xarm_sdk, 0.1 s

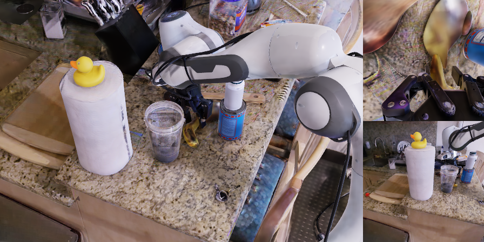R 599 72 23, -20 -10 -97, -86 -46 23, 48. Camera -179 526 983, 61 -32 -73, -46 -89 0
arm.set_servo_cartesian([599.0, 72.3, 23.2, 166.9, 0.5, -62.1])
arm.set_gripper_position(462)

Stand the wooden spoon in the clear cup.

arm.set_servo_cartesian([600.1, 72.4, 31.3, 166.9, 0.5, -62.2])
arm.set_gripper_position(457)
